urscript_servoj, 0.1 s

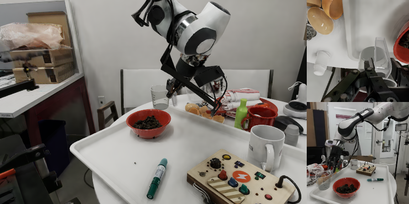R joints -32 67 45 -86 -16 136 -91, 686 146 123, -5 51 -86, -100 -9 0, 27. Camera 164 -369 405, 59 71 -39, 75 -66 -5
servoj([-0.5628, 1.1693, 0.7906, -1.5027, -0.2820, 2.3750, -1.5815])
rq_move(172)

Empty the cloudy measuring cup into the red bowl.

servoj([-0.5335, 1.2108, 0.7565, -1.4671, -0.2960, 2.3954, -1.5938])
rq_move(254)
